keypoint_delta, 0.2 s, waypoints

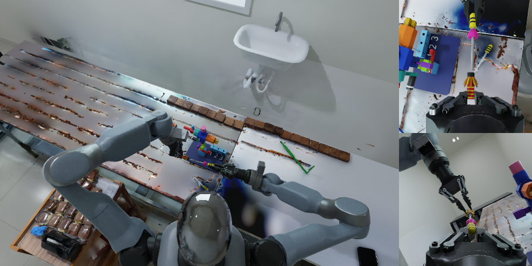R 69 1040 522, -96 -7 26, 20 48 86, 14. L -69 1027 562, 22 97 6, -25 12 -96, 14. Camera 1229, 1 83 56, 100 -2 0

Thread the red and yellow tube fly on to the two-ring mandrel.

R500500499502506512497494490 L507502498502499512496502485
